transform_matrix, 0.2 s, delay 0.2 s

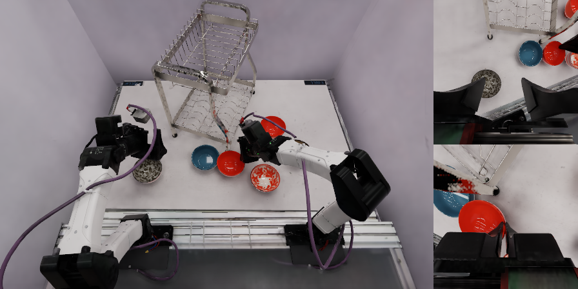R 290 -64 57, 47 34 -81, 33 -92 -19, 5. L 263 261 196, 66 -34 -67, -32 -93 16, 85. Camera -123 24 856, 51 2 -86, 0 -100 -3
right matrix: 0.817 0.334 0.471 0.290 0.180 -0.922 0.342 -0.064 0.549 -0.194 -0.813 0.057; gripper: 0.005
left matrix: 0.681 -0.323 0.657 0.263 -0.111 -0.933 -0.343 0.261 0.724 0.161 -0.671 0.196; gripper: 0.085

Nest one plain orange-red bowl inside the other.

right matrix: 0.815 0.297 0.497 0.278 0.115 -0.925 0.363 -0.078 0.567 -0.239 -0.788 0.105; gripper: 0.000
left matrix: 0.681 -0.323 0.658 0.263 -0.111 -0.933 -0.343 0.261 0.724 0.161 -0.671 0.196
